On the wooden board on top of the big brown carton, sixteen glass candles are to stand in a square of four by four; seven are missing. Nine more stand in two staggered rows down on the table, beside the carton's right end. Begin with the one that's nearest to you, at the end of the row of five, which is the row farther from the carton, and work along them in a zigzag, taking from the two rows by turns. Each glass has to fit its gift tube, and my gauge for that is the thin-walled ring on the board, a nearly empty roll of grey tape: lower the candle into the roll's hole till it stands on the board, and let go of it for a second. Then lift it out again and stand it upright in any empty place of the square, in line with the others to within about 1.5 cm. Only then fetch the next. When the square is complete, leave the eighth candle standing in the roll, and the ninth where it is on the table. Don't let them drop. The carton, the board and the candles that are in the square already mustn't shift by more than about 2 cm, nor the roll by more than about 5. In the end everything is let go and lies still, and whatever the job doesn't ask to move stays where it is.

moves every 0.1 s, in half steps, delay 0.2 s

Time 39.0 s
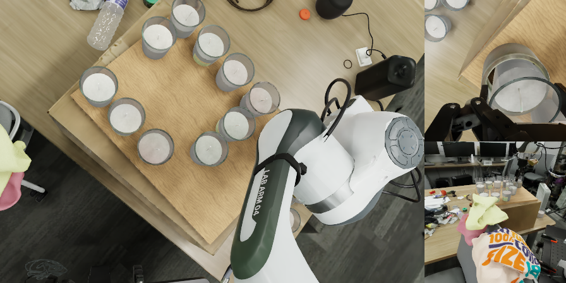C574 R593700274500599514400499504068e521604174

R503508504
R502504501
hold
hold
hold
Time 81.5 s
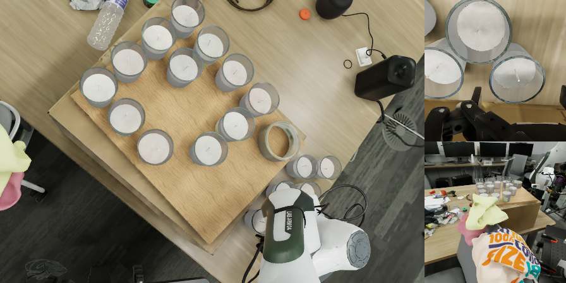C574 R604757227488599510441500420081e534614181

hold
R503516504
R505528507
R506542506
R509550505
R510550503
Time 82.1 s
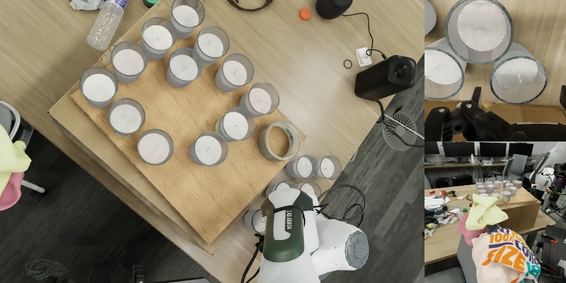C574 R603759227487599510440501420081e535615182

R510548503
R504540500
R501532498
R502520501
R503510504
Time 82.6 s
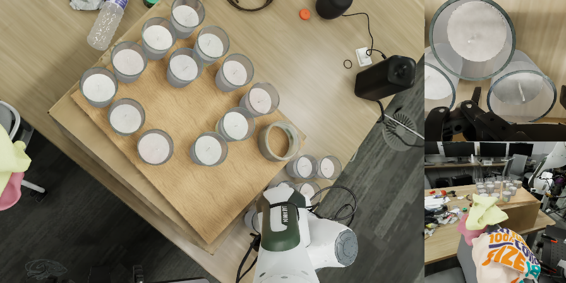C574 R603768226487599510440500420081e537619185

R504504505
R504500505
R505500503
R505500503
R503502502
hold
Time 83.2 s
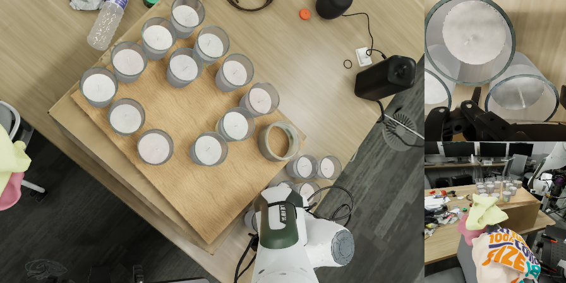C574 R603769227488599510440500420081e538620186

hold
hold
hold
hold
hold
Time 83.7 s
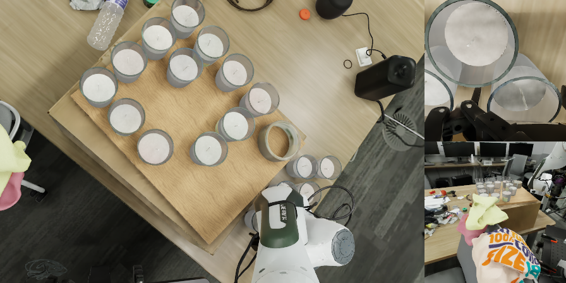C574 R603769227488599509441500420081e538620186

hold
R497498501499500502460
R497498501499500502460
R497498501499500502460
R498500499499500502460
R498500499499500502460
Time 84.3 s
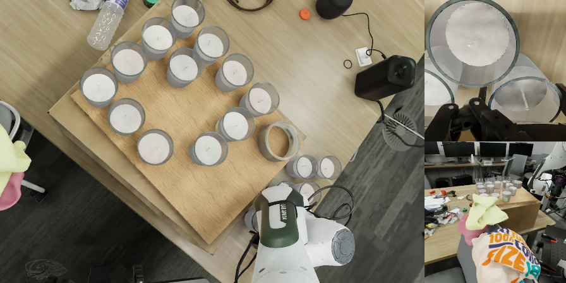C574 R603769227488599510441501420068e538621186

R498500499499500502460
R498500499499500502460
hold
hold
hold
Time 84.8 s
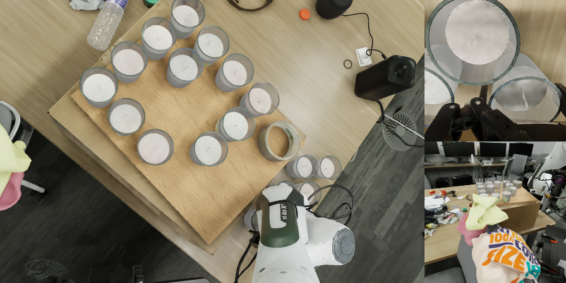C574 R603769227487599510441500419068e538620186

hold
R487478486
R474458476
R467424470
R460392469
R463350477501504498490
R464322487503506499490
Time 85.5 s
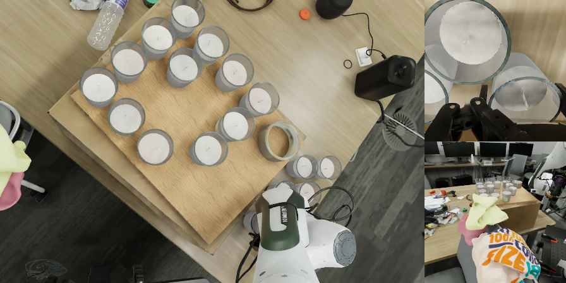C574 R602765224487599508441499419068e536617183

R468308496503520499490
R470306499504534500490
R471312507504544500490
R472320514504548500490
R471326527503548499490
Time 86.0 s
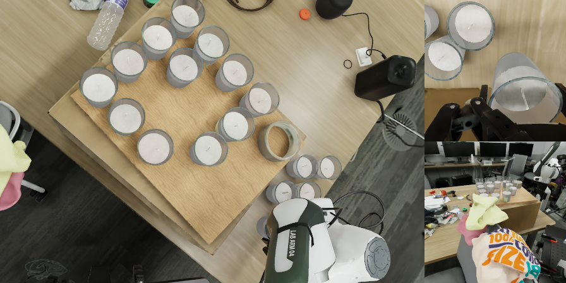C574 R602731225489599509429499430068e526603166

R472330537503548499490
R475336557503548499490
R481340570503550499490
R482354589501550498490
R482364602499550497490
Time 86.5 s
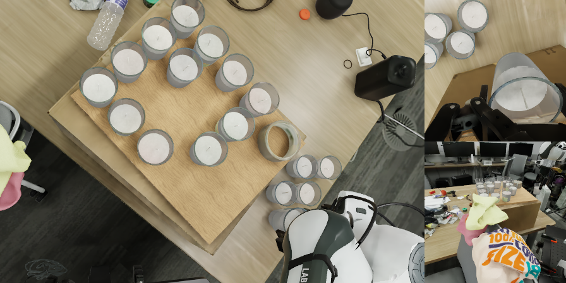C574 R599705232491599513412499452068e521596153

R480386622499550497490
R478404637497548496490
R482436646497548496490
R487462653497546496490
R493490643497540496490
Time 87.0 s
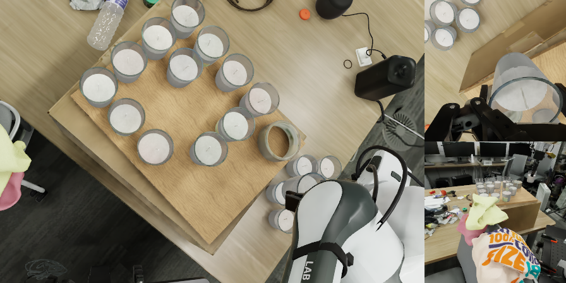C574 R595683252496599516402499481068e519597156

R496508633498536499490
R498520598498524499490
R497522567500516500490
R498510540500510500490
R497496526503506499490
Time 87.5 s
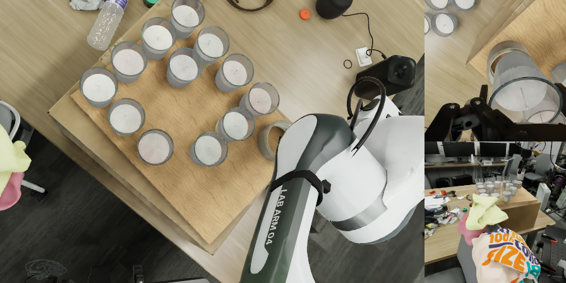C574 R593686272500599514400500500068e519601169

R495486520504504500490
R495482518504502500490
R493484517504502500490
R492486514
R493488512
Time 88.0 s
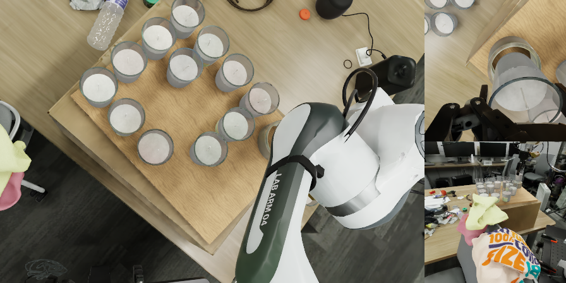C574 R594687273500599514400500502068e520603172

R492492509
R494496506
hold
hold
hold
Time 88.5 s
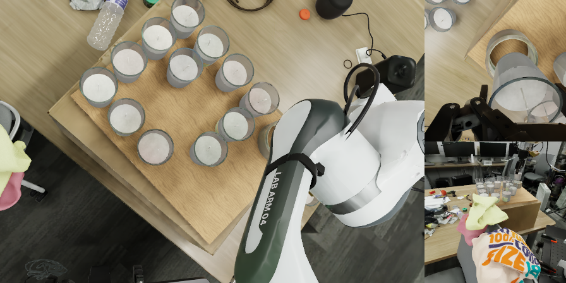C574 R592685275500599515400500502068e519603173

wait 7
R501518503
R503536506
R504554505
R507566504
R506568501
R504564500
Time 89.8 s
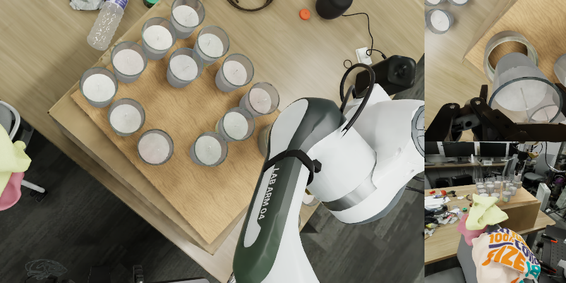C574 R592690276499599514400499503068e520604174

R501554498504498497490
R499544497505496498490
R497534498505496498490
R498528499505496498490
R497518501505496498490
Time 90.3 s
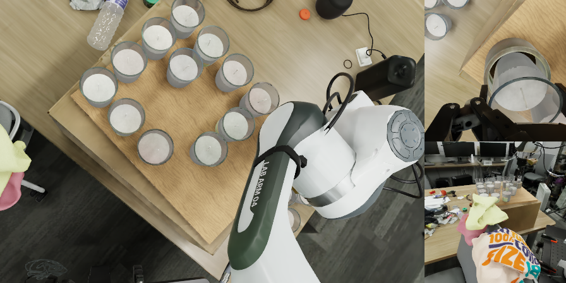C574 R593700275500599513400499505068e520605176

R499512502505494498490
R498508503505494498490
R498506503504494497490
R498506503504496497490
R498506503504496497490
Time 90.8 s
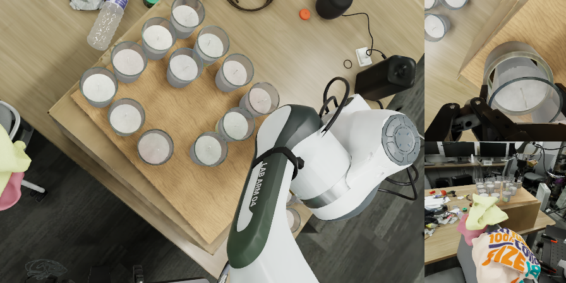C574 R593701274500599513400499505068e520605177

R499506502
hold
R497502498
R497502496
R497502496
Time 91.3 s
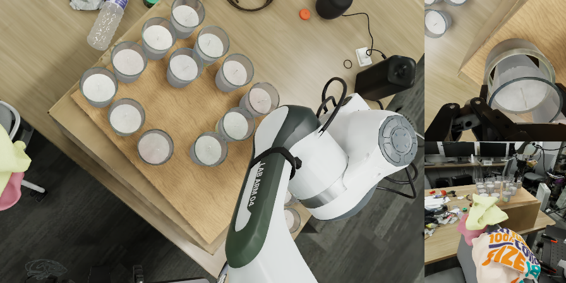C574 R593702275501599515400500503068e520605177

R497502496
R497502496
R497502496
R497502496
R497502496
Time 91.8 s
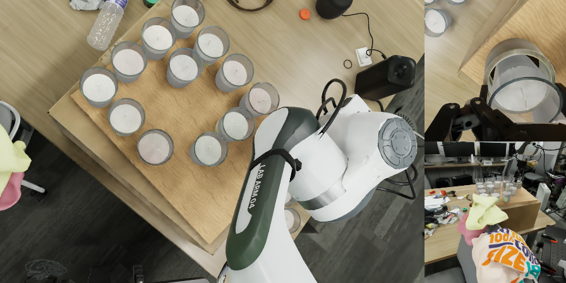C574 R593702275501599516400500503068e520605176

R497502496500500500514
R498502499500500500513
R498502499500500500513
R500500500500500500508
R505492498494500499500
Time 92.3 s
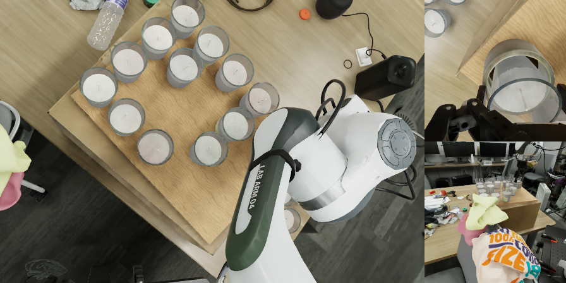C574 R592703275500599515400500503081e520605176

R508488498489500499500
R508488498489500499500
R512490500489500499500
R512492502492502498500
R514494503492502498500
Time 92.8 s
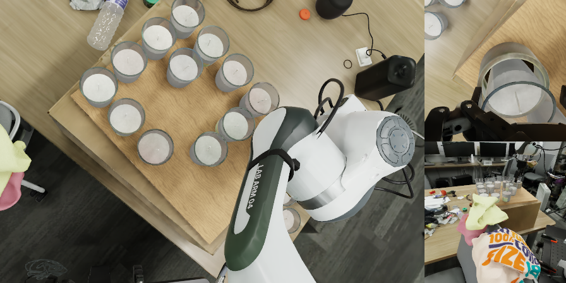C574 R591702274499599513400499502081e520605176

R514496503493502496500
R516496504493502496500
R516498504495504497500
R513502505497504498500
R510504503
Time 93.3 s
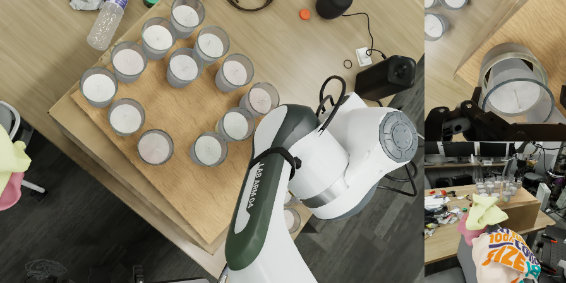C574 R591701274499599511400499501081e520605177

R507504499
hold
hold
R497498498
R496498500
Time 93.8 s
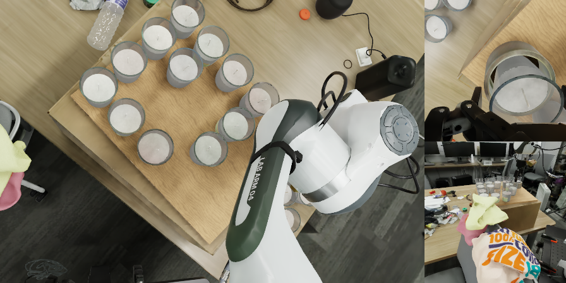C574 R593702275500599510400500503081e520607178

R496498500
R496498500
R496498500
R496498500
R496498500
R496498500
R496498500500500500460
R497498498500500500460
R497498498500500500460
R499498497500500500460
R499498497500500500460
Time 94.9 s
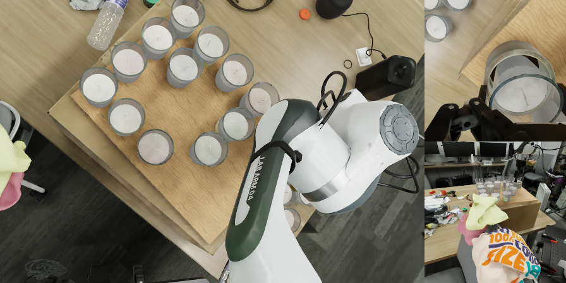C574 R593702275500599510400500503068e520607178

R499498497500500500460
R499498497500500500460
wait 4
R497476496
R497452496
R497420498
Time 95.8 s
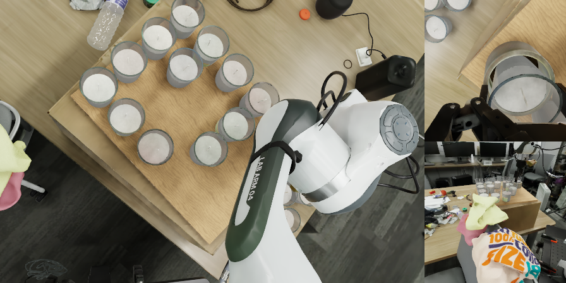C574 R593701275500600510400500503068e520606177

R499394502
R485370515
R470356525
R435374546
R405396563
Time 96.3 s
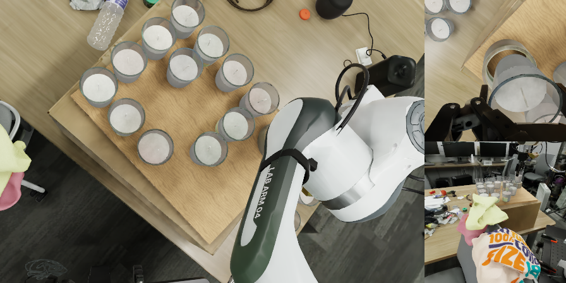C574 R590684273499600510400499503068e519603173

R381436578
R367464586
R370492588
R378506587
R401520575
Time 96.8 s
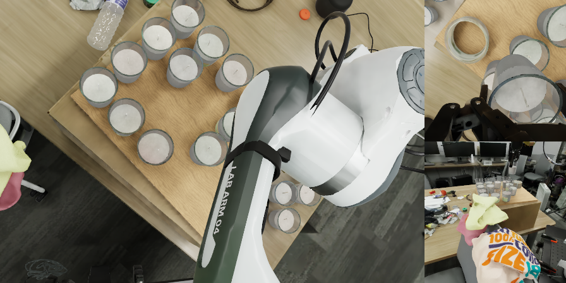C574 R568669285499599510400499503068e514602171

R421530568
R453534551
R475536541
R493526533
R501518526
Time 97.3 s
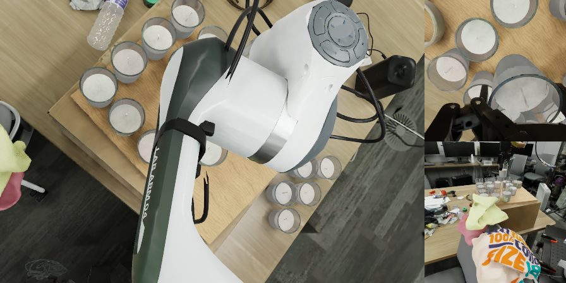C574 R550674292499600508400499503068e510602174

R502512524
R503508523
R503508523
R503508523
R503508520
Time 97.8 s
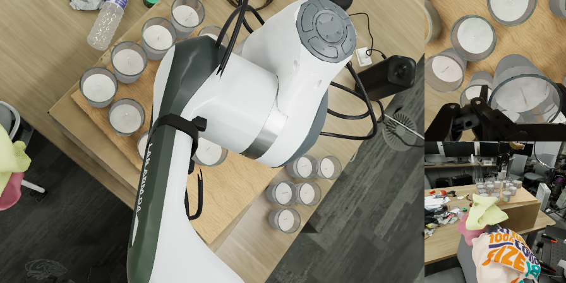C574 R550675293500600509400499503068e510603175

R501508514
R504504509
R504500505
R505496503
R503494502
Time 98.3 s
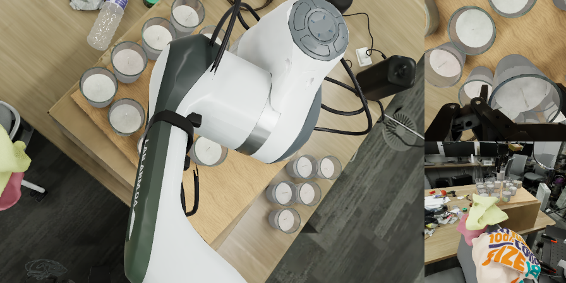C574 R550676295500599510400500503068e510603176

R501494503
R499496502
hold
hold
hold
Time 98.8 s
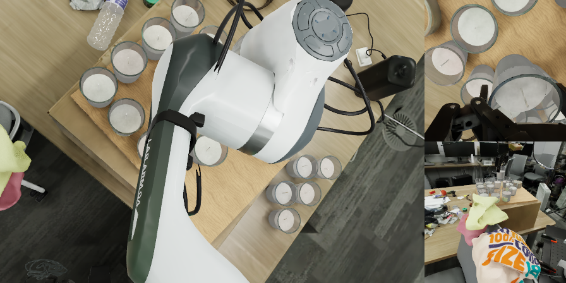C574 R551675296501599511400500503068e510603176

hold
hold
hold
hold
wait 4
R502518505
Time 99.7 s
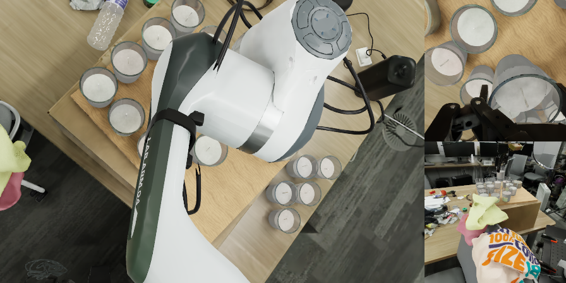C574 R551676295500600510400500503068e510604177

R503536511
R503552511
R503564511
R501570510
R497570505
R494568503505498503490
R492566502507498504490
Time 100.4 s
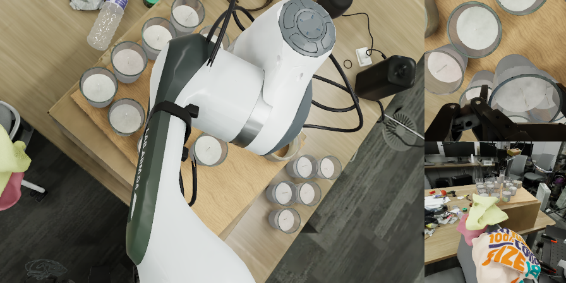C574 R552686296502600507400502503068e510606180

R491562500507498504490
R490560497507498504490
R490552494506498506490
R488546493506498506490
R490536494506498506490
